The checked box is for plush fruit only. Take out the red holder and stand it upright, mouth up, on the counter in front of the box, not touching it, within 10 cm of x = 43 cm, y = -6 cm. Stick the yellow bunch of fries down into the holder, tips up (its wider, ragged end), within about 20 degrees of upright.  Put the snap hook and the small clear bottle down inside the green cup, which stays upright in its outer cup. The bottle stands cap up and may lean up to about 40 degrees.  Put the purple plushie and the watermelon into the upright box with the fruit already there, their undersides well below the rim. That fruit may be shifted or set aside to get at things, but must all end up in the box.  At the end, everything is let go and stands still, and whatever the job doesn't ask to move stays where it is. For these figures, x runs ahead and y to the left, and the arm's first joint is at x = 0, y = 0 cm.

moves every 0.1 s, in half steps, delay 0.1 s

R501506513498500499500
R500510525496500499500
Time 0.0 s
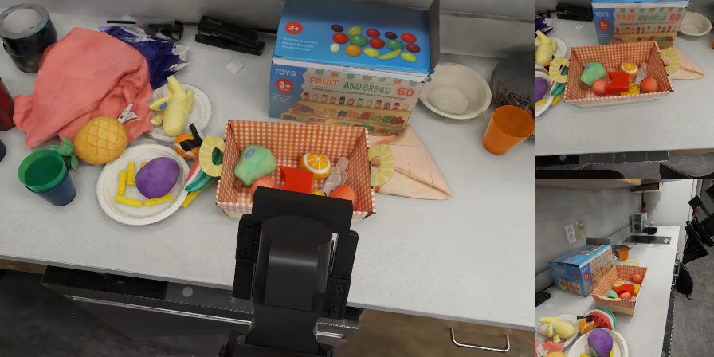C560 R509637297511565575599502484074

R503522550490502497500
R506540572484502498500
R505548567484502498500
R507552568482504497500
R508544570485504496500
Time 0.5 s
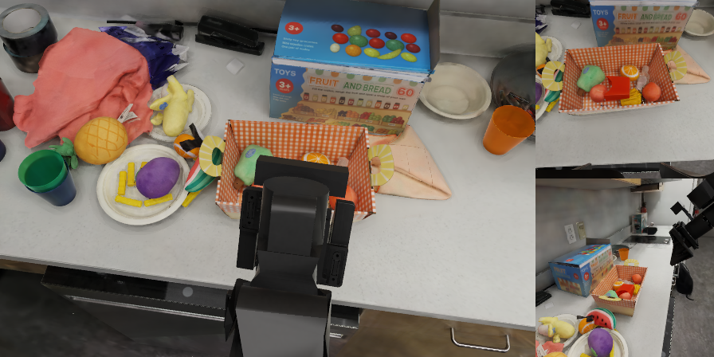C560 R510641308512569572599500484074

R508544579483504495500
R509556577481504495492
R507560576479504494493
R505558567481504495500
R507556568481504495500
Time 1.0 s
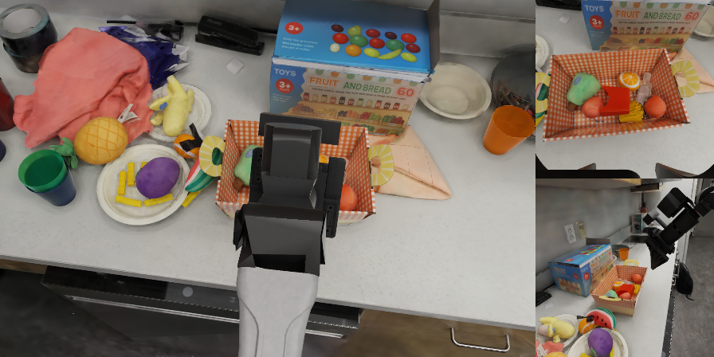C560 R512647324515574566598496482066

R507552562483504495500
R505548553485504496500
R503546542485504496500
R501542537486504496500
R502540533488502497500
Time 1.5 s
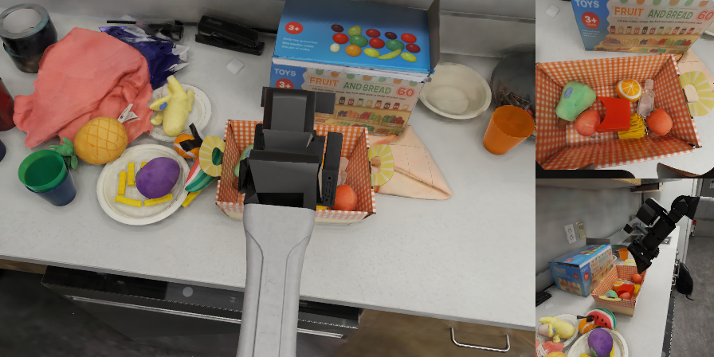C560 R513652335517578560598493481068

R499540527488502499500
R499542520486502498500
R499540518488502499500
R499542518488502499500
R497542518488502499500
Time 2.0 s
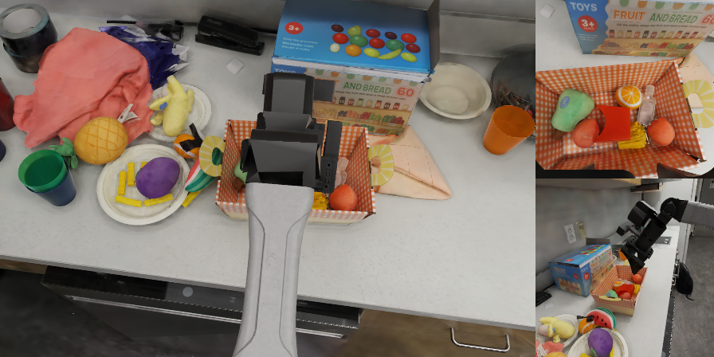C560 R514654340518580558598492480068

R498542516488502497500
R496542514490500497500
R496540507490500499500
R497536503490500499500
R498536501490500499500
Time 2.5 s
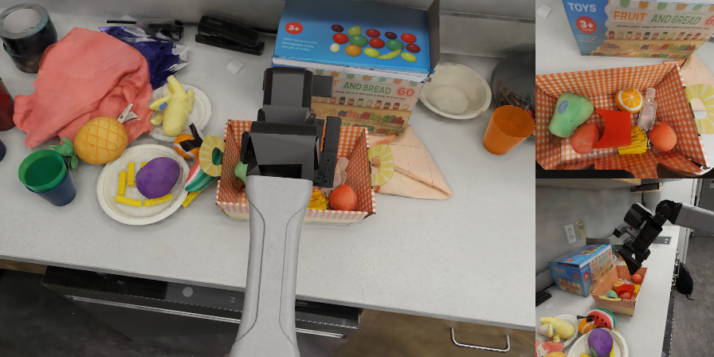C560 R514655343519580557598491480068

R496536501490500499500
R498538501490500499500
R496534501490500499500
R496526499492500500500
R498510499
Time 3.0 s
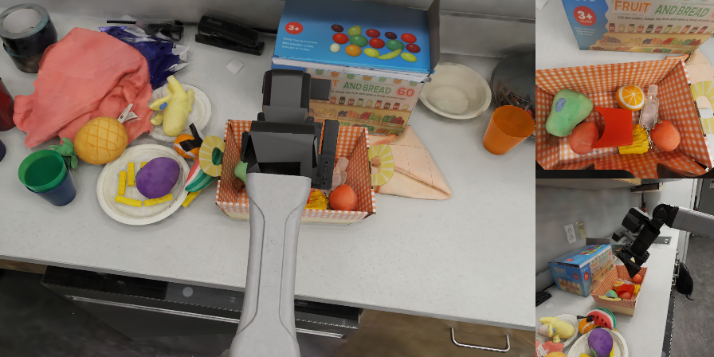C560 R514659343519582553598490480068

R500494500
R502490501
R502490501
R500490500
R501496498
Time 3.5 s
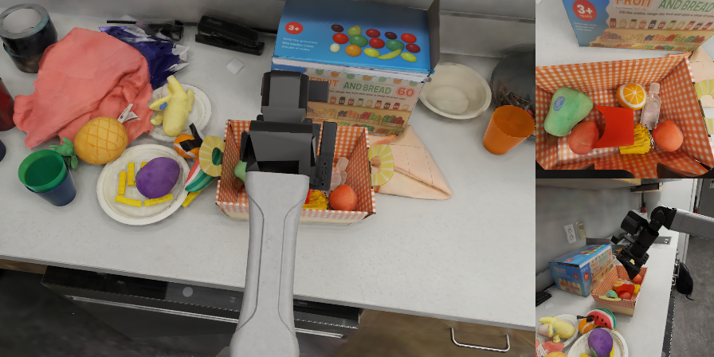C560 R513660343519583553598490480068

hold
hold
R505502503502500501500
R510504509504502499500
R514506526509502498500
R515506537513500499500
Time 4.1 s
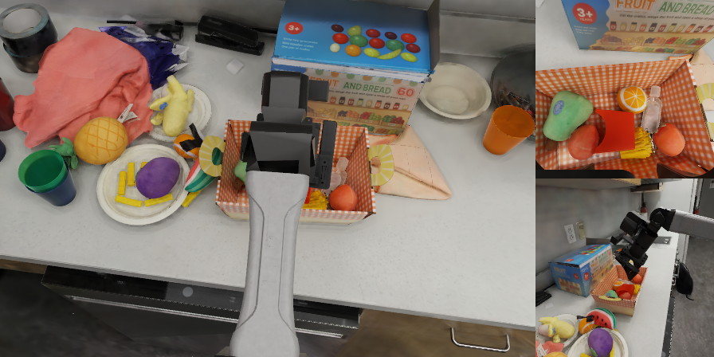C560 R513661345519582554598490480068

R516518548513500499500
R516540550508500500500
R515572539498500501500
R515590529489500501500
R513572512487500501500
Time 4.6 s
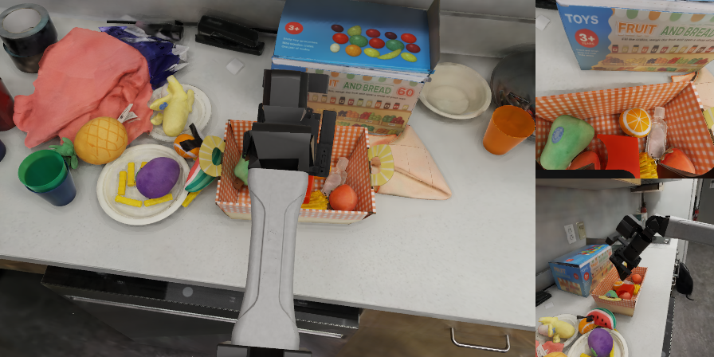C560 R514664353520577561597491479068

R513572507487500503500
R513562505489500501500
R512554503489500501500
R512558503489500501500
R512558501489500501500
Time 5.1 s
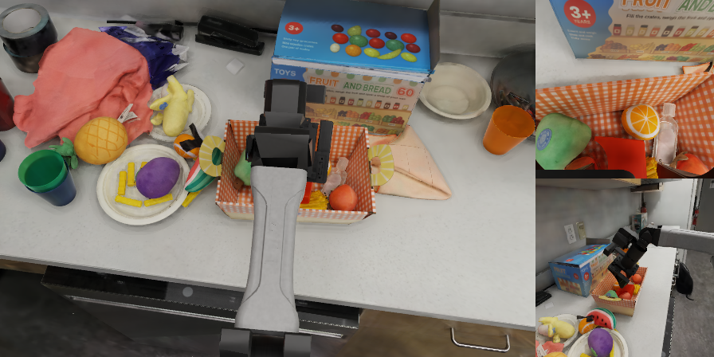C560 R514674355520580556597490480068

R512550501489500501500
R513544499491500502500
R512544501491500502500
R513540499493500502500
R513540499493500502500
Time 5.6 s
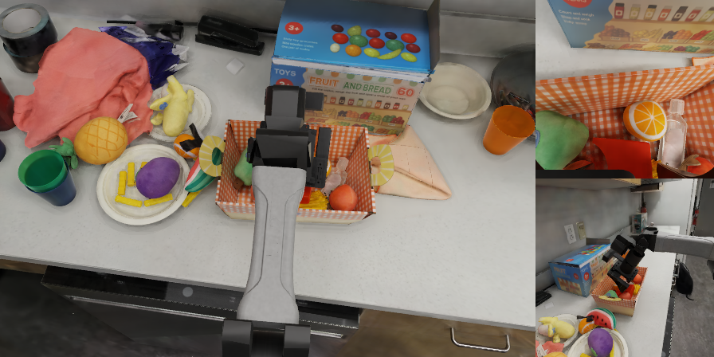C560 R514679355519583553598490480068

R511536499494500500500
R511536497493500502500
R511538497491500502500
R511534497493500502500
R511532499494500500500
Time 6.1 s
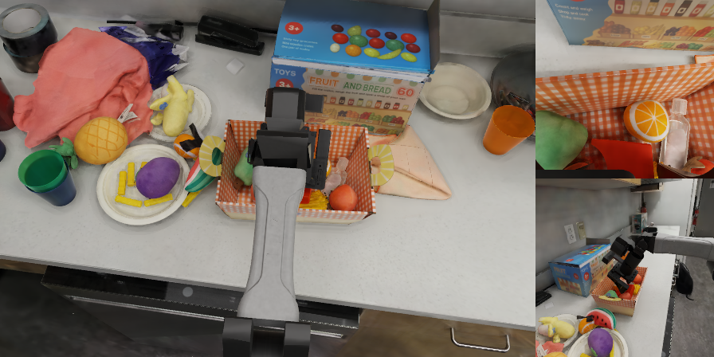C560 R514681355519583552597490480068

R511526499
R511526499
R511526499
R511526499
R511524499
R509520498
R504512499
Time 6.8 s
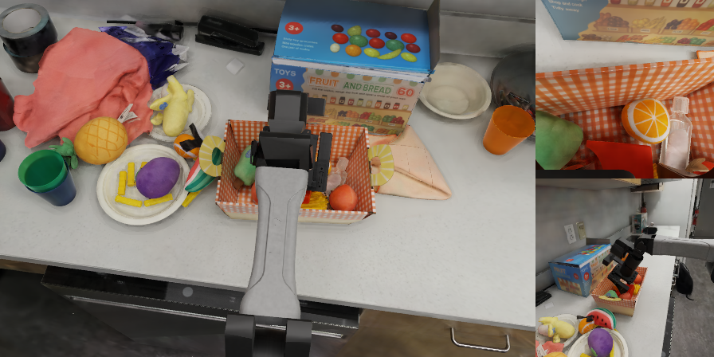C560 R516684355520584550597489480068

R498504499
R496502499
R496502499
R496502499
hold
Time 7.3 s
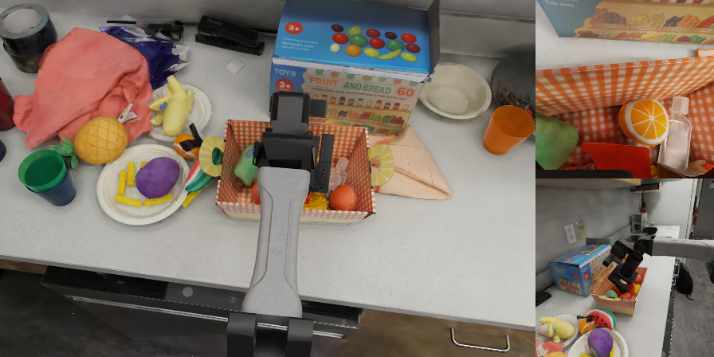C560 R516685355520584550597489480068

hold
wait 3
R498500499500500500476
R498500501500500500476
R498496499500500500488
R498494501500500500489
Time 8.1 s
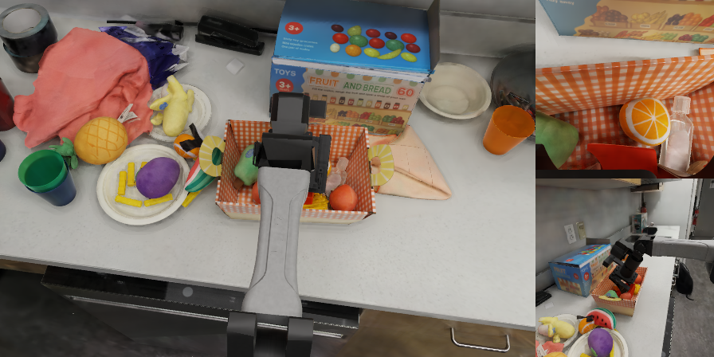C560 R516685354519585550597489480055

R499496502502500501489
R499496502502500501489
R499492502
R499484502504500501490
R501462504510500501490
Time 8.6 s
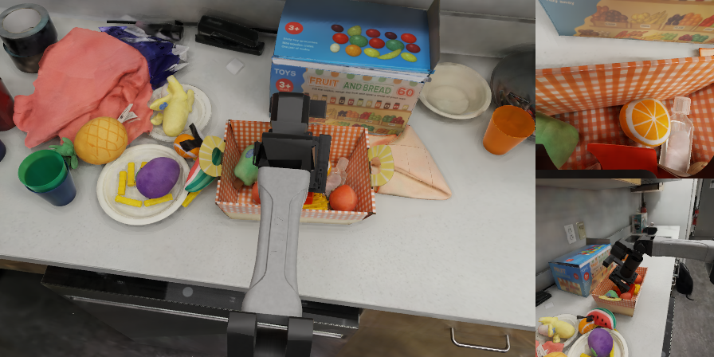C560 R516685354519585550597489481055

R500442508515500500490
R499406504521500497490
R499370504530500497490
R499328498536500497490
R501340498534500497490
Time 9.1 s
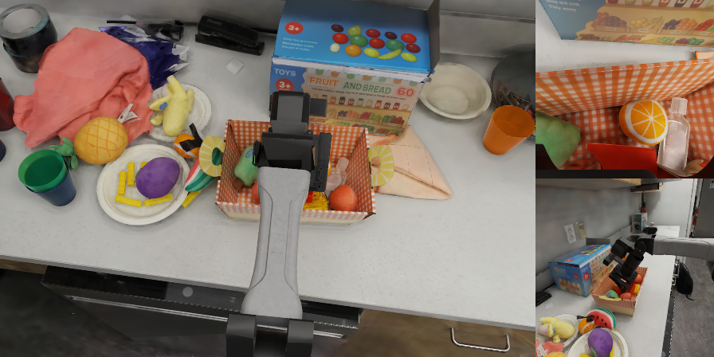C560 R516681355520583552597489480055

R500328494538500498490
R502326486536500497490
R502358486530500497490
R505350481532498496490
R522364462523490498490
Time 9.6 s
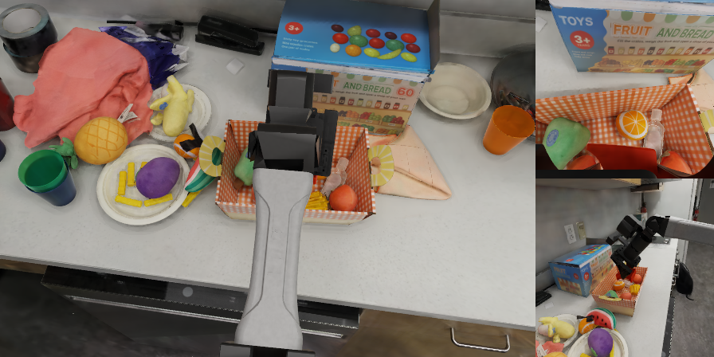C560 R516662353520575563597491479055

R541374447517482498490
R539402452513484499490
R547428448506478500490
R543452439498470501490
R537462439495466503490
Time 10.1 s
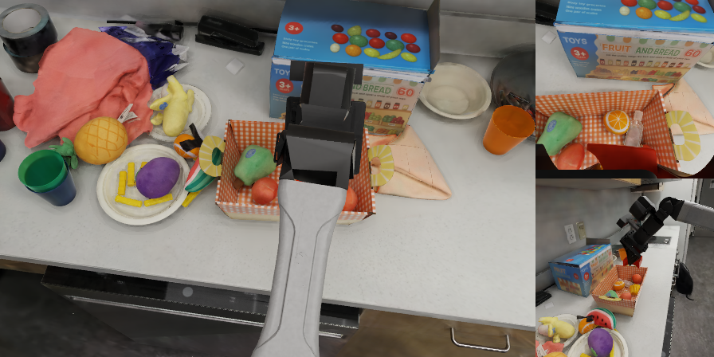C560 R524650346514573566599493487055

R543458437499464504490
R544450435503460503490
R535444439507462504490
R536454443512462503490
R538468448514460504490
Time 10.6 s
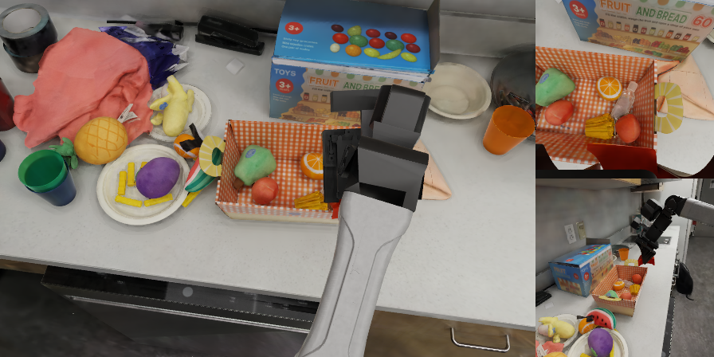C560 R535653333496581559600500506055

R533474453514462504490
R536490458514464504490
R532502459513466505490
R533510459515466506490
R523488475518476501490
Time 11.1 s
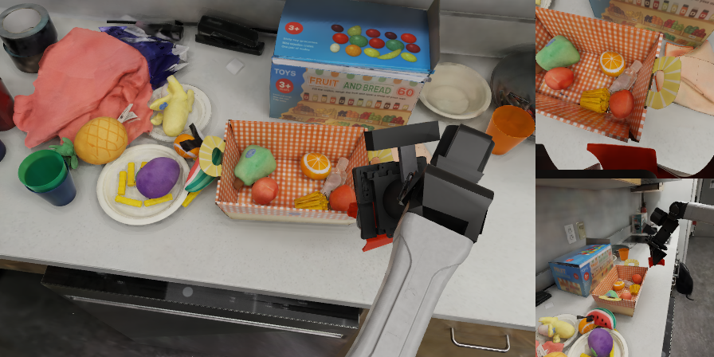C560 R544661324478580555596509525055

R520492480521478497490
R517500482521480497490
R511500480519482499490
R511512488518488496490
R509514496516492494490
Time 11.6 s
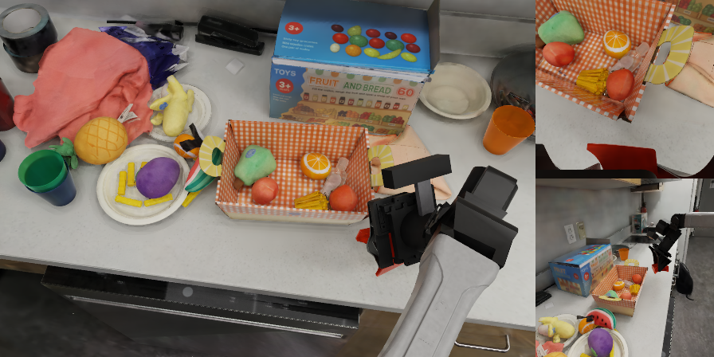C560 R549672320468576556592513536055

R501508498512494495490
R498500501512496495490
R500492506512498493490
R499488504510498492490
R499480504510498492490
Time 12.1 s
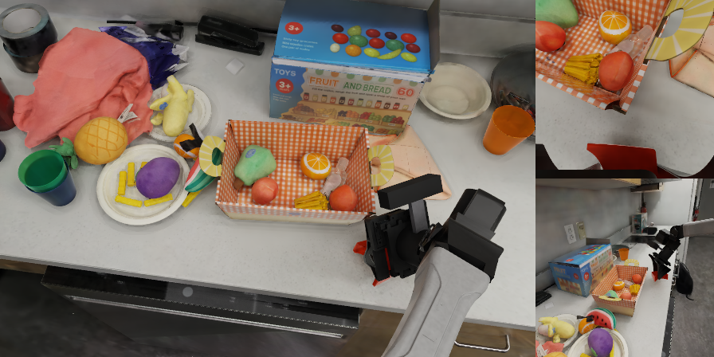C560 R549684320465575556591513539055

R500476506510498492490
R500472506510500492490
R502472507510500492490
R501474504510500494490
R501474504510500494490
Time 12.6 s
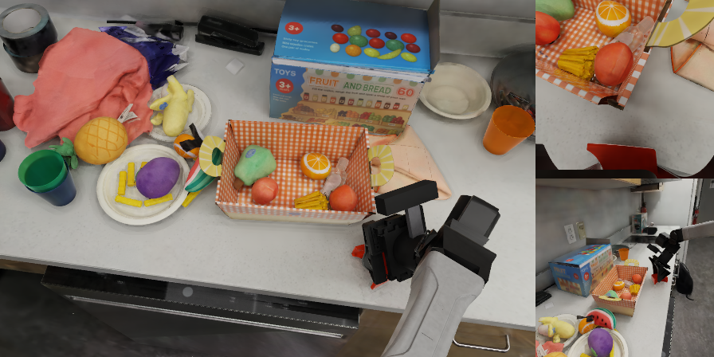C560 R549688320466575557591512539055

R501472504510500494490
R501466504508500494490
R503462505510500494490
R502460507510500494490
R503460505510500494490
R503460505510500494490
R503460505510500494490
R503462505508500494490
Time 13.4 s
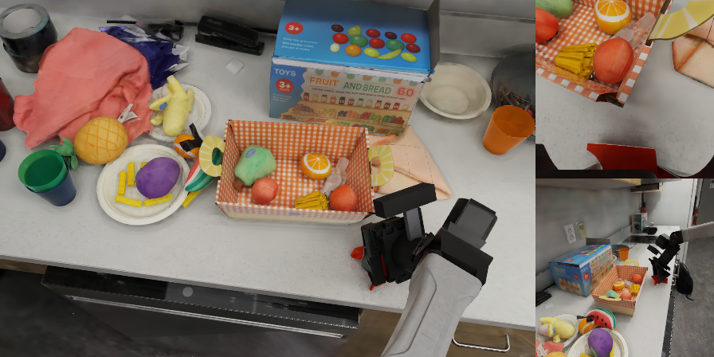C560 R549689320466575557591512539055

R501470504505500495490
R501484502
R501496502
hold
hold
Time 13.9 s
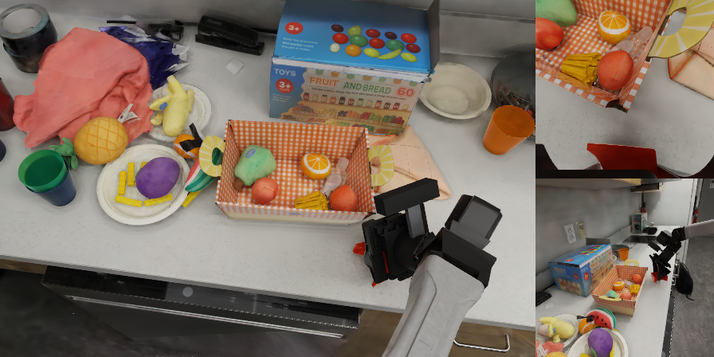C560 R549685320467574559591509540055

R501502502
R501504502
R501512502
R503520503
R501530502
R497540497
R494542492495500505490
R492540490493500504490
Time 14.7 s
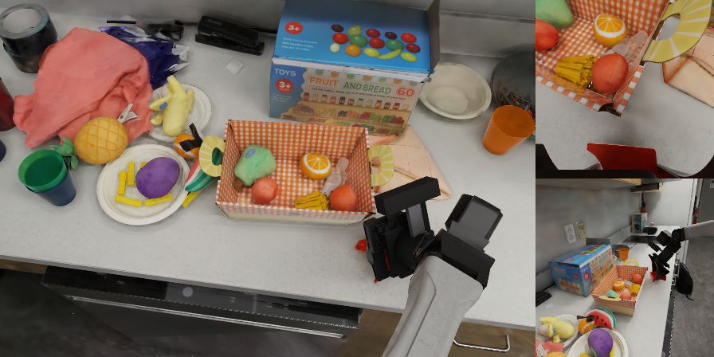C560 R550685322469572561592505540055

R494534492495500505490
R494530492495500505490
R494528492495500505490
R494528492495500505490
R494526492495500505516
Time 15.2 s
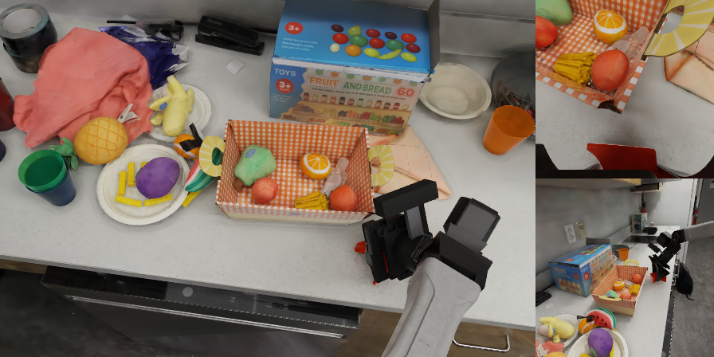C560 R550687321469573561592506540055

R496520493495500503516
R497516497495500503512
R499516498
R499506498500500500500
R500496500
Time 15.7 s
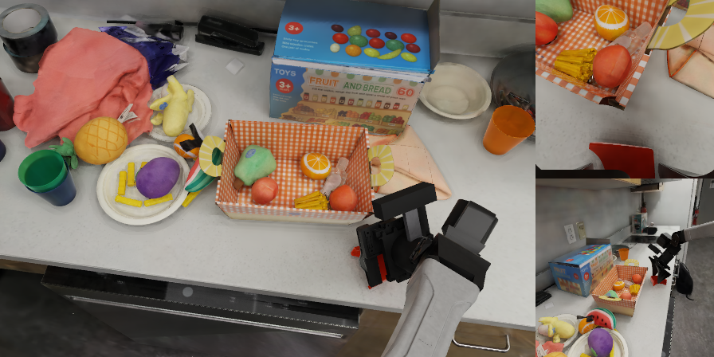C560 R550688321468573561591507540071

R500472500505500495500
R501444502510500492500
R501426502514500485500
R500410506518500478500
R497420510517498465500
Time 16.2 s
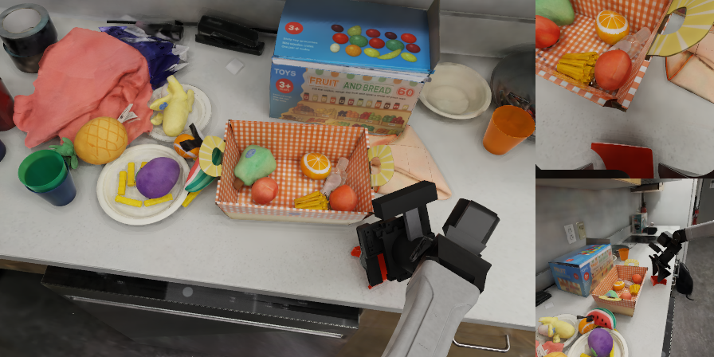C560 R550684321470572563592503540071

R496444514513498458500
R493472511508500453500
R498486508505502448500
R502484501504506445460
R504474499505508443460
